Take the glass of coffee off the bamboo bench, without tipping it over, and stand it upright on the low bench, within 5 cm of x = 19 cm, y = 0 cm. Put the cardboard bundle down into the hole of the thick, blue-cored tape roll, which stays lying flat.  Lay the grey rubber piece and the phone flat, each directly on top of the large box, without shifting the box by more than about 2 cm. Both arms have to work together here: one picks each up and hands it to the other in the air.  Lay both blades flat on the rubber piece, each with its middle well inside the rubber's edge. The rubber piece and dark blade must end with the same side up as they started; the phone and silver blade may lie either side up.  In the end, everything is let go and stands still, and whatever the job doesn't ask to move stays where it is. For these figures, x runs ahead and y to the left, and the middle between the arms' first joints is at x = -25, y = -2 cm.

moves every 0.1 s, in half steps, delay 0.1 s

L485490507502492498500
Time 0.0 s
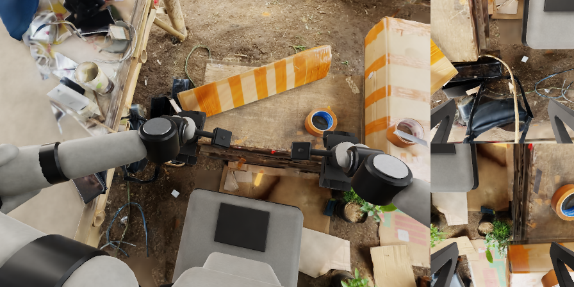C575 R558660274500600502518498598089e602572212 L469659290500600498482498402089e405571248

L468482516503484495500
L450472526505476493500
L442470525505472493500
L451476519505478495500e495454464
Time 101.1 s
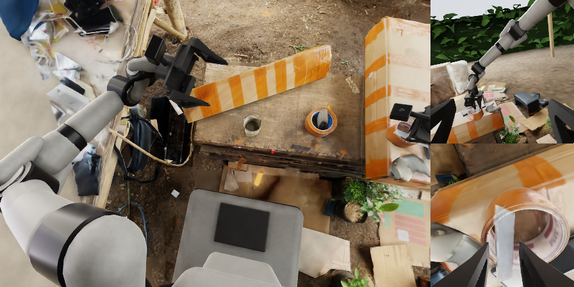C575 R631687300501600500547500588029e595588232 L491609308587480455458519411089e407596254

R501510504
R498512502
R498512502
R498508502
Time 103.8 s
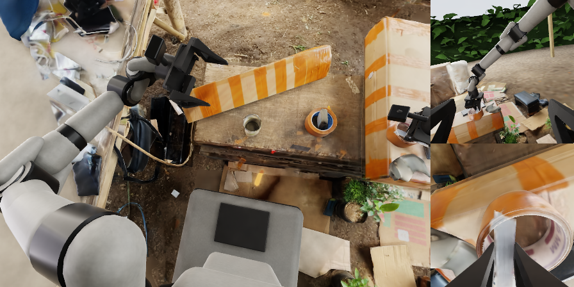C575 R631690300501600500546500589017e595589233 L491609308587480455458519411089e407596254

R504442487500510500500
R518440474500518498500
R521464447500528498500
R519482436500534500500
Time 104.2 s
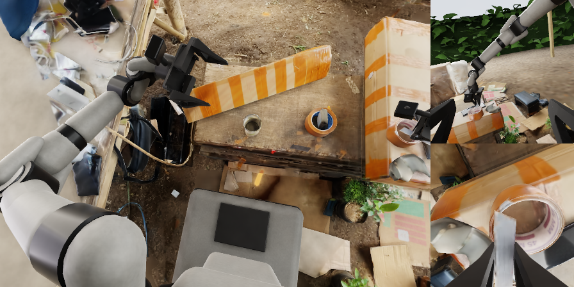C575 R631681297501600500552499585017e597582228 L491609308587480455458519411089e407596254

R517498428500536500500
R518500432500536498500
R513518449500526498500
R508532466500518500500
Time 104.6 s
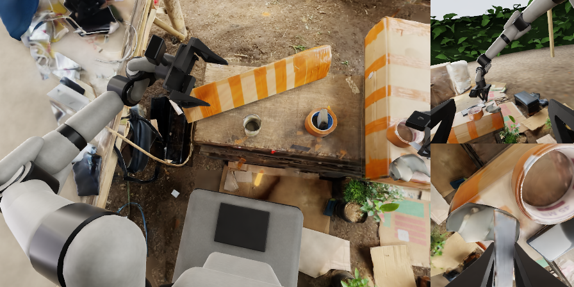C575 R633680285501600500570499571017e600578221 L491609308587480455458519411089e407596254

R502550479498510502500
R500552490
R502546500
R495538505
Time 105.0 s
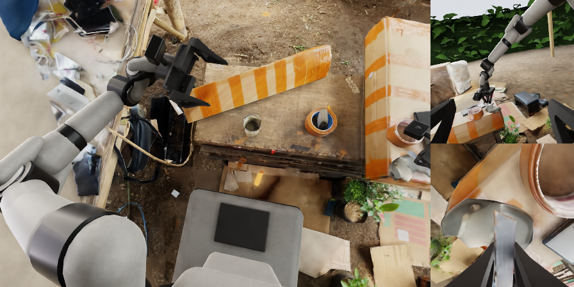C575 R634689281500600499575500566017e600582221 L491609308587480455458519411089e407596254

R497522505
R500518502
R503516504
R502518502
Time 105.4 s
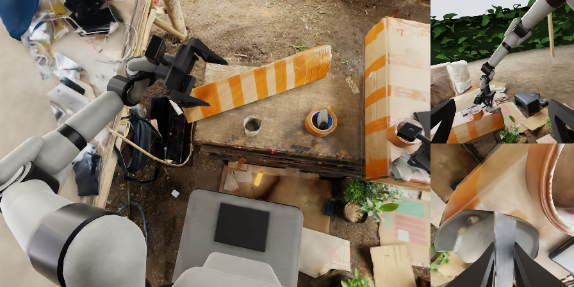C575 R634694281500600499575501566017e600585223 L491609308587480455458519411089e407596254

R498516502
R501510504
R501508504
R503510504
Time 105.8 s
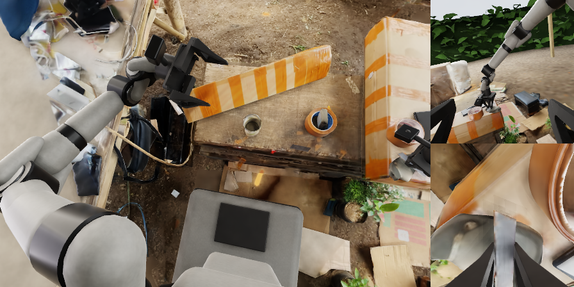C575 R633696281500600499575501566017e599587224 L491609308587480455458519411089e407596254

R501512504
R500512502
R501506504
R503502504
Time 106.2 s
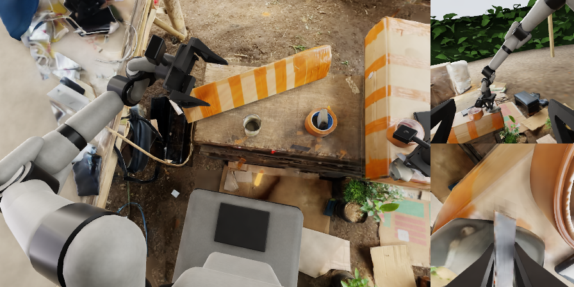C575 R633698281500600499575501566017e599589224 L491609308587480455458519411089e407596254

hold
hold
hold
R500500502502498500519
R498500500502498500519
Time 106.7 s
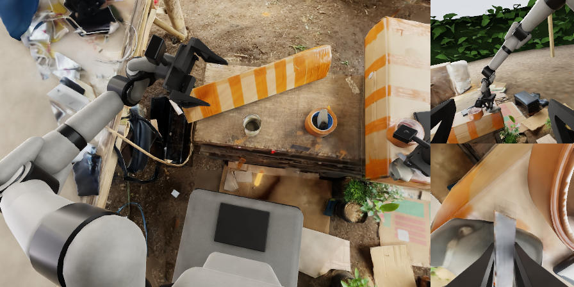C575 R634698281500600500575500566020e599589225 L491609308587480455458519411089e407596254

R500500500500500498513
hold
hold
hold
hold
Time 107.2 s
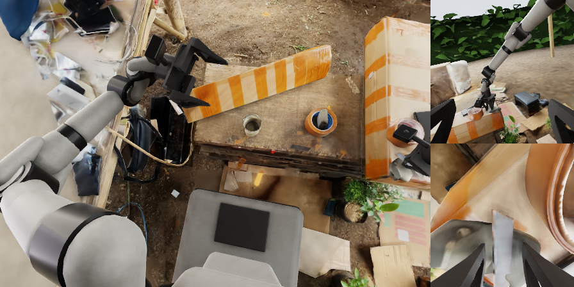C575 R634698282501600500575499566035e599589224 L491609308587480455458519411089e407596254

R500476498
R500450498
R500414502
R509390504504502499500
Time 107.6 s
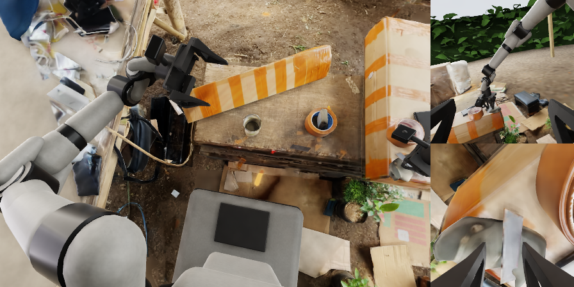C575 R632694281500600499574501568035e600585223 L491609308587480455458519411089e407596254

R494402509502494500500
R476422513502488500500
R451452519500480502500
R437472522500474502500
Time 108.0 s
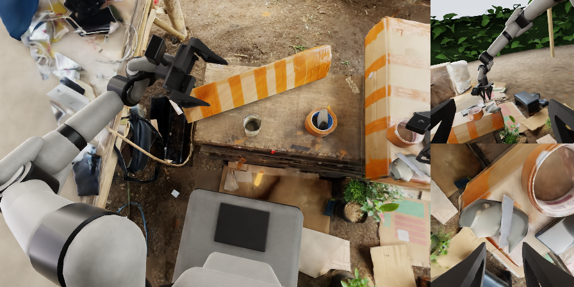C575 R629677283501600500570499572035e601574218 L491609308587480455458519411089e407596254

R450486517500480500500
R446498518500482500500
R441506523502480500500
R422514529502476502500
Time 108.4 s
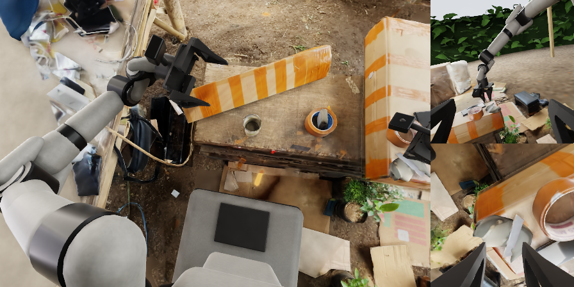C575 R619675285501600499559500581035e600571217 L491609308587480455458519411089e407596254

R447508522502484502500
R455512519500488500500
R451518519502488498500
R427528524502484500500
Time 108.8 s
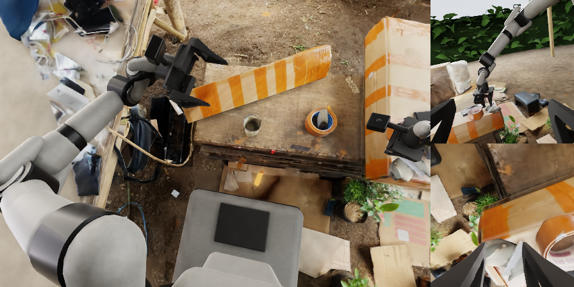C575 R608678289501600500550500587035e599573220 L491609308587480455458519411089e407596254

R441518521501488504500
R452522515500490502500
R450528513500490500500
R432538517500488500500
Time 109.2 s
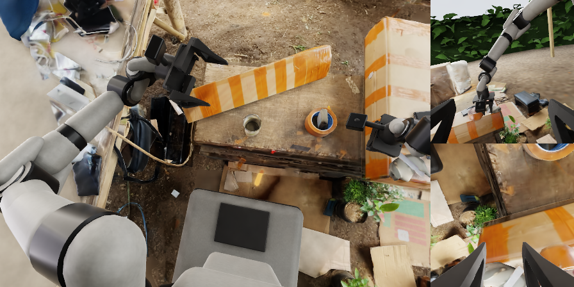C575 R598682293501600500543499590035e598576224 L491609308587480455458519411089e407596254

R444526514500490502500
R450524513500492502500
R450530515500492500500
R432540519500490500500
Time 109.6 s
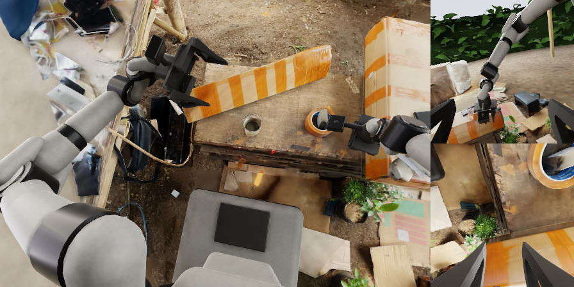C575 R588687295501600500537500593035e596580229 L491609308587480455458519411089e407596254

R449530511500492502500
R457528510500494500500
R460532514502494498500
R437540520500490500500
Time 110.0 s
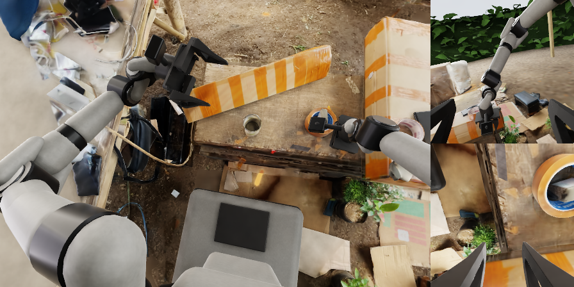C575 R578693298501600500532500595035e593586233 L491609308587480455458519411089e407596254

R447528512500492502500
R461534511500494500500e484538515
R467548510500496498500e481548516
R451562509498494500500
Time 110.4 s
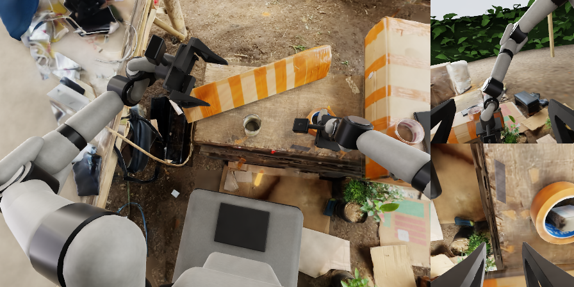C575 R569699301502600502527498596035e589592238 L491609308587480455458519411089e407596254

R457542500497494505500
R476542504
R492552510502498500500
R487562506
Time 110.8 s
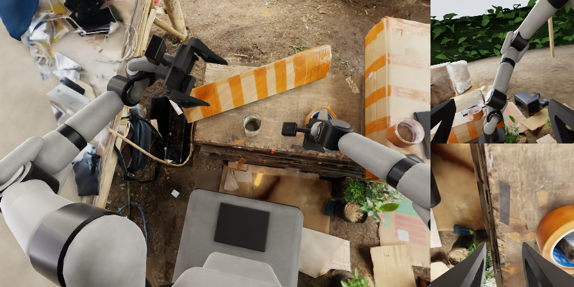C575 R564709302502600500524499597035e585600241 L491609308587480455458519411089e407596254

R471554497
R480540504
R495532507
R499528506
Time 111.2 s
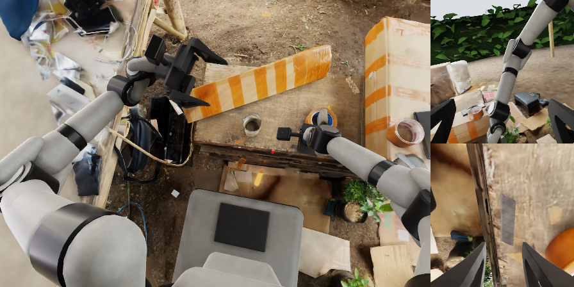C575 R561719301501600500523500597035e580608242 L491609308587480455458519411089e407596254

R494524503
R492522501
R495516505
R497512505
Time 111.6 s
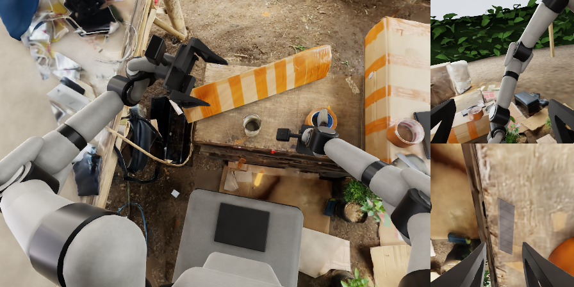C575 R561723302502600500523500597035e578610243 L491609308587480455458519411089e407596254

R496510503
R496512503
R497512505
R497510505
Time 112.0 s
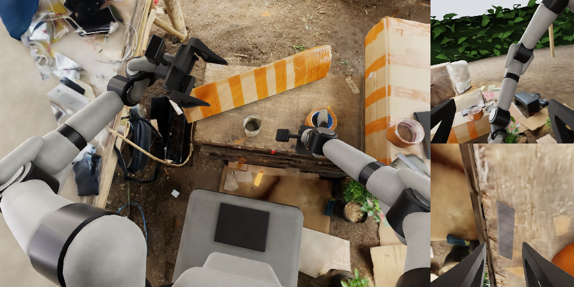C575 R561725302502600500523500597035e577612243 L491609308587480455458519411089e407596254

R497504505
R497500505
R499500504
R499500504
R499500504
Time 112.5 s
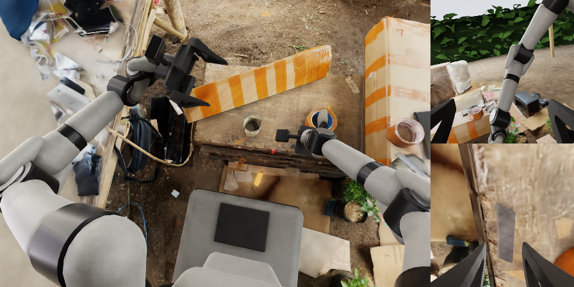C575 R561726302501600500523500597035e577613243 L491609308587480455458519411089e407596254

hold
hold
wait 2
R498508500500500500495
R500514500500500500495
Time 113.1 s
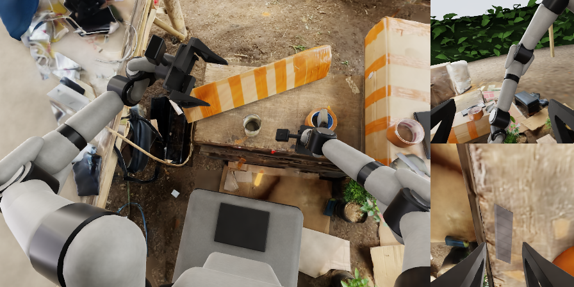C575 R561726302501600500523499597034e576613243 L491609308587480455458519411089e407596254

R500516498498500500494
R500510498
R500508498
R500508498
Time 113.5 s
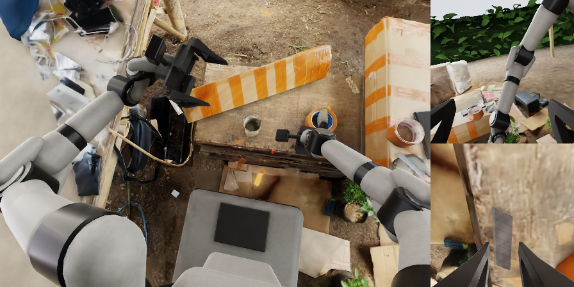C575 R561729302501600500523499597028e575614244 L491609308587480455458519411089e407596254

R499510496
R498508498
R498508500
R498506498
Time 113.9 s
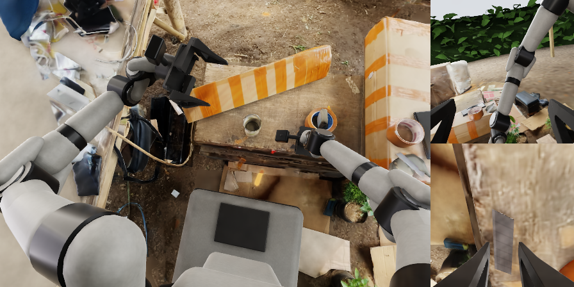C575 R561730302501600500524500597027e574615244 L491609308587480455458519411089e407596254

R498506498
R499502496
R499502496
R499502496
R499504496
R499502496
R499502496
R499504496
R499504496
R501502496
R499502496
R499504496
R499502496502500500495
R501504496502500500495
R499502494500500500492
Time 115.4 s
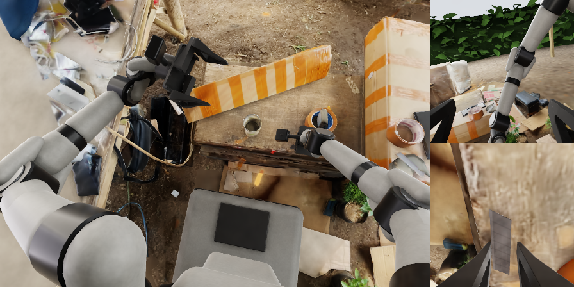C575 R561730303501600500524500597023e574615244 L491609308587480455458519411089e407596254

R499502496500500500492
R499502496500500500492
R501502496500500500493
R499502496500500500495
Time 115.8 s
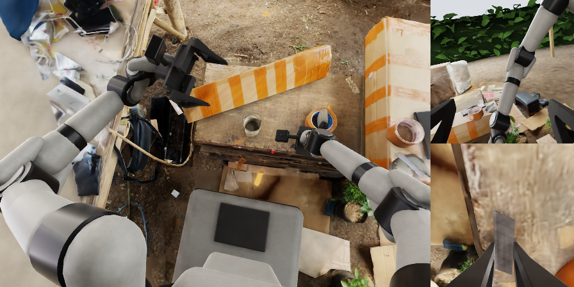C575 R561730303501600500523499597017e574615244 L491609308587480455458519411089e407596254

R499502496500500500495
R499502496500500500506
R499502496
R499502496
R499502496
R499502496
R499502496
R499502496
hold
R499502496
R497502496
R499502496
hold
R499502496
R499480496
R499456496
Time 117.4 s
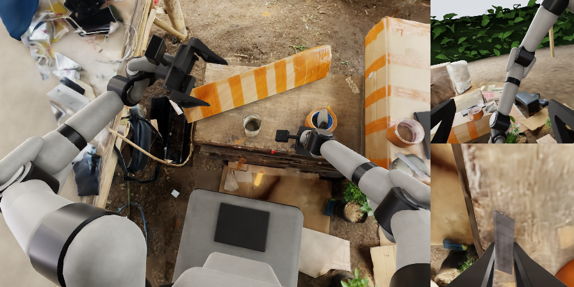C575 R561730302500600500523499597017e575614244 L491609308587480455458519411089e407596254

R510420498
R527392505
R548386495500508498500
R562394484498512498500
